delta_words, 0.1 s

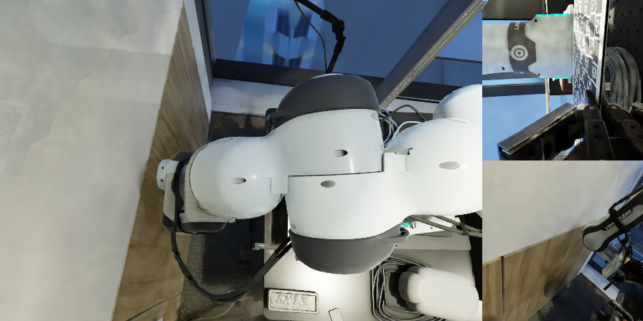R 143 759 171, 99 12 -5, -12 99 0, 4. Camera 838, 0 95 30, 100 0 0

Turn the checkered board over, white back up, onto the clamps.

R left 17 up 40 near 22 tipaway 1 cw 1 tipright 3 close 4
